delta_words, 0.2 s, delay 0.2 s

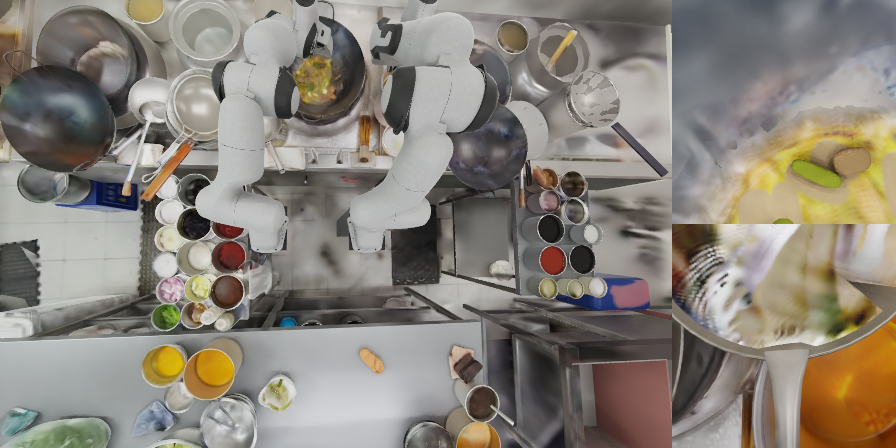R 301 813 700, 0 100 5, 100 0 -2, 11. L -43 919 851, 2 97 23, 97 3 -23, 8. Camera 1053, 8 99 7, 100 -8 0

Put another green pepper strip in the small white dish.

R right 0 close 11 L left 2 up 6 near 12 tipnear 2 open 2
